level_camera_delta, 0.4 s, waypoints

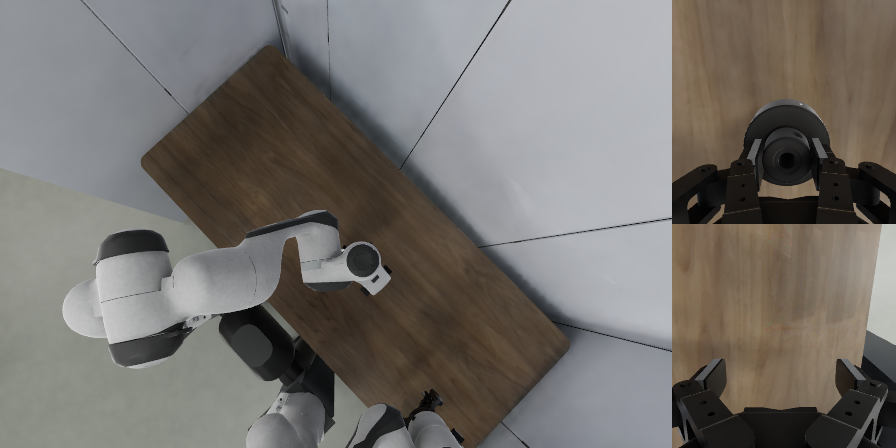R 213 1148 -376, 0 100 0, -69 0 -73, 80. L 57 1185 14, 0 100 0, -72 0 -69, 33. Camera 1290, 0 99 11, 100 0 0

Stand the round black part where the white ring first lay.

R500500500500500500499 L630502396500498500467
